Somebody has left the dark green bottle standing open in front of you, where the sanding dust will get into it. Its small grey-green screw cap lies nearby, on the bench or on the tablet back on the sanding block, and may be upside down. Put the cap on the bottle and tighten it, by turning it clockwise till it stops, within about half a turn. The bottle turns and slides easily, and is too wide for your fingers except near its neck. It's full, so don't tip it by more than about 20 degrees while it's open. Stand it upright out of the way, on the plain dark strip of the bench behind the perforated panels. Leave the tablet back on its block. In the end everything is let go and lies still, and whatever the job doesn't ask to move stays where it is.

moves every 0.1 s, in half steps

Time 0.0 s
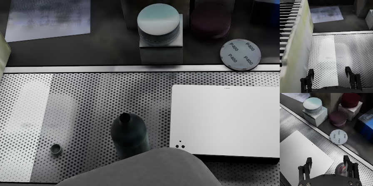C558 R577664369447557563577502563072e609667259 L393668339502559581600499498072e386656213

L510518502
L518534503498500500500
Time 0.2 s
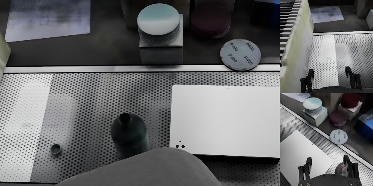C558 R577664369447557563577502563072e609667259 L393670340502559581600499499072e386656213

L542574505492500499495e492486497
L555600509492498501495e491488503
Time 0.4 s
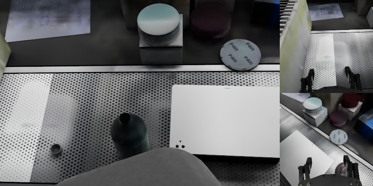C558 R577664369447557563577502563072e609667259 L397678341500560580600499500070e386656213

L568624505488500502493
L571624509488500500495
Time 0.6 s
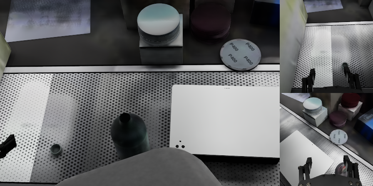C558 R577664369447557563577502563072e609667259 L403691341499564577600501501066e387658214

L575622512490500498493
L573620514490498498495
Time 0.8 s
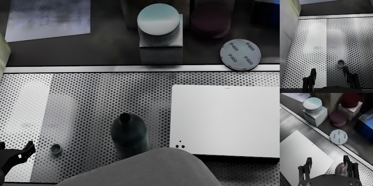C558 R577664369447557563577502563072e609667259 L410703342498567574600501501062e390664217

L571616511490498496494
L567610513492498497500
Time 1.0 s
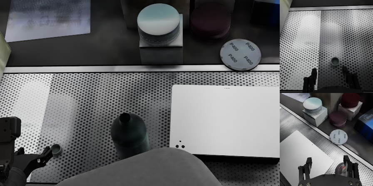C558 R577664369447557563577502563072e609667259 L417715344498569572600501502059e395670220

L549582508494500499500
L536554506494500499500
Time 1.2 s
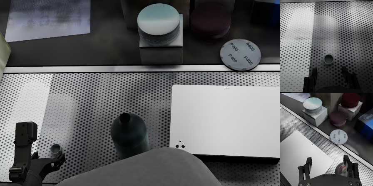C558 R577664369447557563577502563072e609667259 L421723344498571571600501502058e398674222

L513522506
L506506503
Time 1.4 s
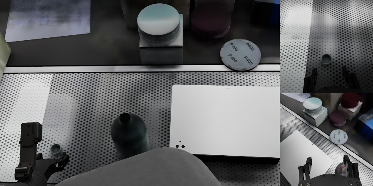C558 R577664369447557563577502563072e609667259 L423725344498571570600500503057e399675223

hold
hold
L498508510
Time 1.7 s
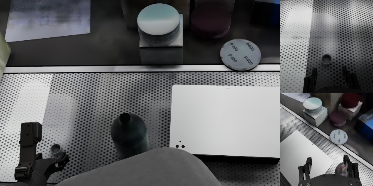C558 R577664369447557563577502563072e609667259 L422725345498571570600501503057e399675224

L497516516
L496530528502500498491
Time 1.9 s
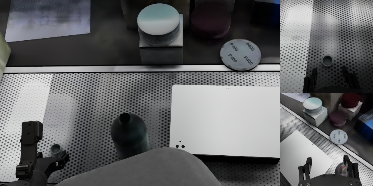C558 R577664369447557563577502563072e609667259 L422727347497571570600501503056e399676225

L494540538502500498491
L496540536498500500493
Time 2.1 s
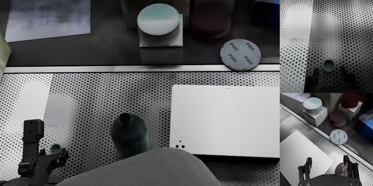C558 R577664369447557563577502563072e609667259 L421731351498571570600501503049e400677228

L499530532
L500518522
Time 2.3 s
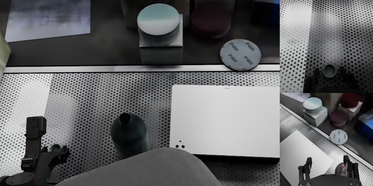C558 R577664369447557563577502563072e609667259 L421734353497571570600501503048e401678231

L500512512
L501504506
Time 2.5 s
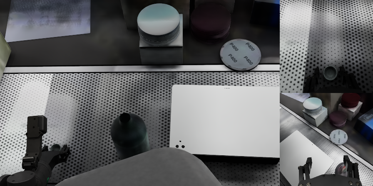C558 R577664369447557563577502563072e609667259 L421735354497571570600501503048e402678232

hold
hold
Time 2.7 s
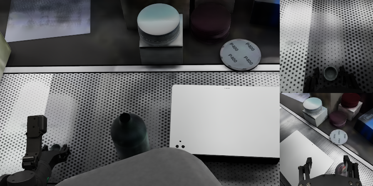C558 R577664369447557563577502563072e609667259 L421735354497571570600501503048e402678232

hold
L504500501502500498488
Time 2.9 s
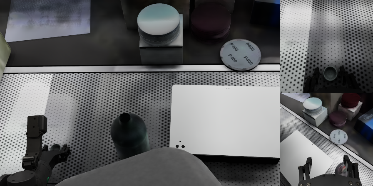C558 R577664369447557563577502563072e609667259 L421735355498571570600501503046e402678232

L502502500502500498488
L501504496500500500460
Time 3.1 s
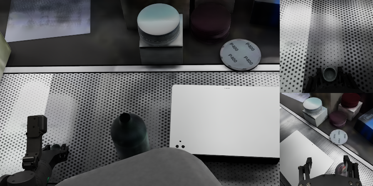C558 R577664369447557563577502563072e609666259 L421735355498571571600500503034e402678232

Re509488493 L501502496500500500462
Re509488493 L500502498500500500470
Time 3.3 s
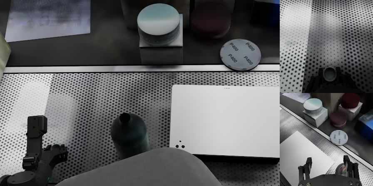C558 R576664369447557563577502563072e610666259 L421735355498571571600500503030e402678232

L500502498500500500470
L498502498500500500470
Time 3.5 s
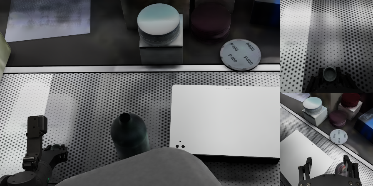C558 R577664369447557563577502563072e610665259 L421735355498570571600500503030e402678232

L500486498
L500472498
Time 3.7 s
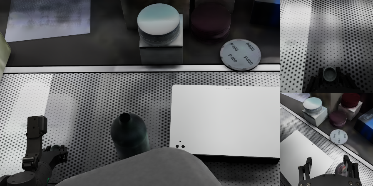C558 R577664369447557563577502563072e610665259 L421734354498571570600500503030e401678231

L517436505510498489490
Re518476487 L533410509519496481490
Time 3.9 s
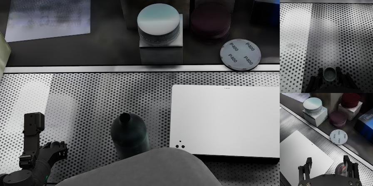C558 R576664370447556563577502563072e611664258 L424727355501568573600495504030e402678230

Re521472483 L557396509530496464490
R504506499 L573392510538496449490
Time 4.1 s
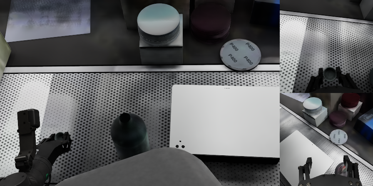C558 R577664369447557563577502563072e612662257 L431716356509557581598479503030e403679226

L580394507536500441490
L584396505533504434490
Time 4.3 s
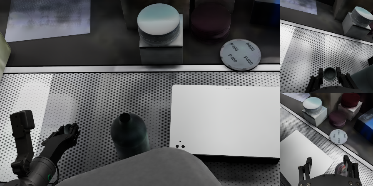C558 R577664369447557563577502563072e612662257 L440705357522543588590457498030e405680222

R476498496507494505500e505490483 L584396507527508431490
R457496493515486510500e498500477 L584402507522514429490
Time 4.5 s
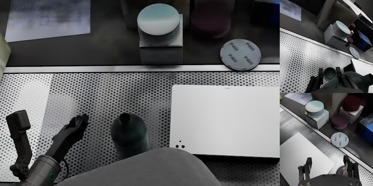C558 R574663369444553564575501566072e612662255 L450694357536527589576435490030e409682220

R416496482523472522495 L584404509518518428490
R380490479533462532495 L583414511511520429490
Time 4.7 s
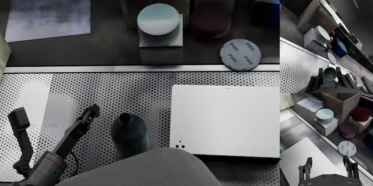C558 R564662367432541561567499575070e609666254 L459685358547511587554418481030e413685221

R360486476536458540493 L587414512507526430490
R356484475535458546500 L589412512505530430490
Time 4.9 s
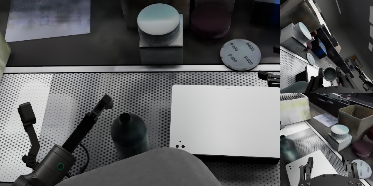C558 R548661365418522553554496584066e604671254 L469676358557496582529408475030e418688226

R356484475531458549494 L589412512499536431490
R358482475526458551500e456540546 L591414513497540431490
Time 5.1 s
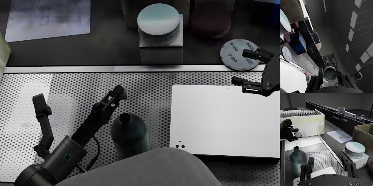C558 R533659362408501540540494591063e598677258 L478667359565480573500403474030e423690232

R364480478522460552494e456536560 L585416514494540436490
R370484479518462550495 L583424511491542440490
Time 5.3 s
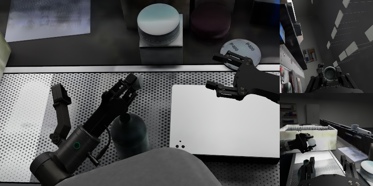C558 R519658359405482525527492596059e593680264 L487659360569466564473406479030e428691239

R403486488512474538500 L559442509494532459490
R438486496506484527500 L539462508496522475490
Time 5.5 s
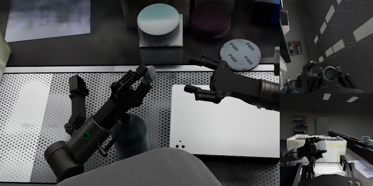C558 R509657357406471515519491598058e587684269 L493654360571458557459410485030e432691245

R475490502501494516500e499500520 L517480505498510488490
R497494506499500508500e515492506 L508492503
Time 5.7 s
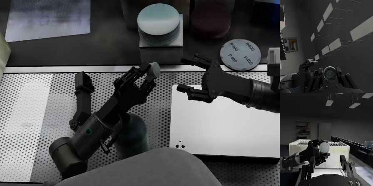C558 R507656357407466513517491598058e586684271 L494653361571456555456411487030e433691247

R505502505
R505500505 L500496502
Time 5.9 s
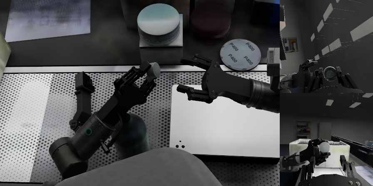C558 R507656357407466513517491598058e587684271 L494653361571456556456411487030e433691247

R506498503 L500494500
R506498503 L500494500
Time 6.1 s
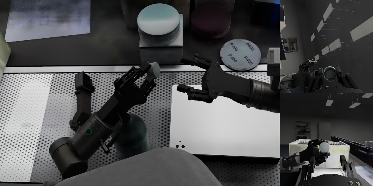C558 R507656357407466513517491598058e587684271 L494653361571456556456411487030e433691247

R506498503 L500494500
R504498503 L500496500
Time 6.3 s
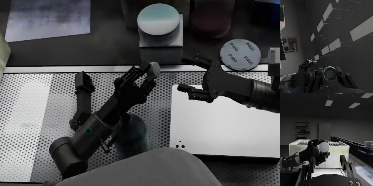C558 R507656357407466513517491598058e587684271 L494653361571456555455411487030e433691247

hold
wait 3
R488496498
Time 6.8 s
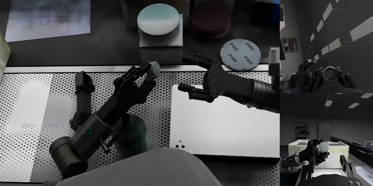C558 R507656357407466514518492598058e587684271 L494652361571456555455412487030e433691247

R478492498
R456486495500498500492
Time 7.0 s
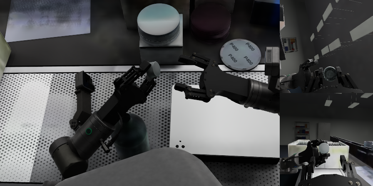C558 R505655357407466514518492598056e587684271 L494652361571456555455412487030e433691247

R440480496500500500492e497500516
R442478497500498500493e499498518
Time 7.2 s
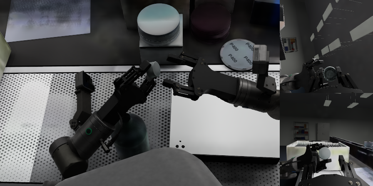C558 R499653358407466515519492598050e586684273 L494652361571456555455412487030e433691247

R450484494
R468488499
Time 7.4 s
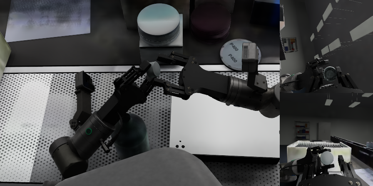C558 R495652357407467514518492598048e586684274 L494652361571456555455412487030e433691247

R480490499
R490494500
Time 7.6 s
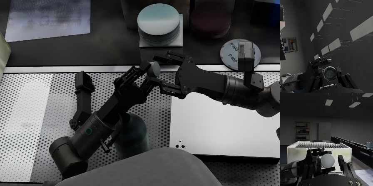C558 R493651357407466514517492598048e585684275 L494652361571456555455412487030e433691247

R494498499
hold
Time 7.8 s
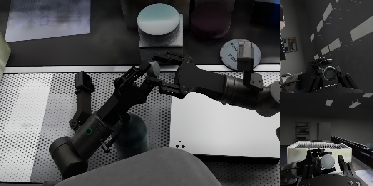C558 R493651357407466514517492598048e585684275 L494652361571456555455412487030e433691247

hold
R498500500500500500460
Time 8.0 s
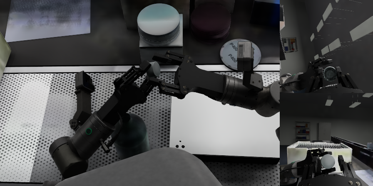C558 R493651357407466514517492598042e585684275 L494652361571456555455412487030e433691247

R498500500500500500460
R498498500500500500465
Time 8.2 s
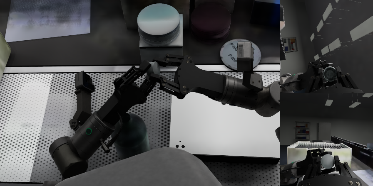C558 R493651357407466514517492598030e585684275 L494652361571456555455412487030e433691247

R498500500500500500471
R498500500500500502471
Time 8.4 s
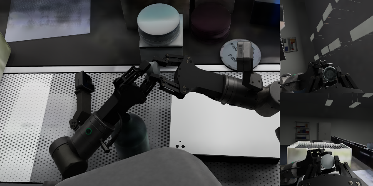C558 R493651357407466514518492598030e585684275 L494652361571456555455412487030e433691247

R500500500500500502471
L502500500500500500516
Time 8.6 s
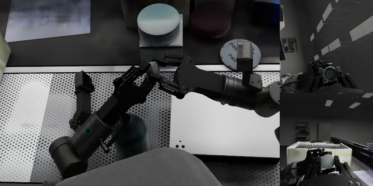C558 R493651357407466514518492598030e584684275 L494652361571456555455412487031e433691247

L502500500500500500516
L502500500500500500513
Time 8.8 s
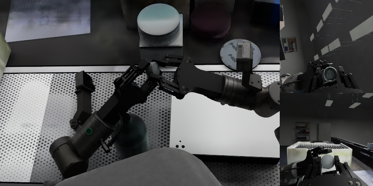C558 R493651357407466514517492598030e584684275 L494652361571456555455412487043e433691247

hold
hold
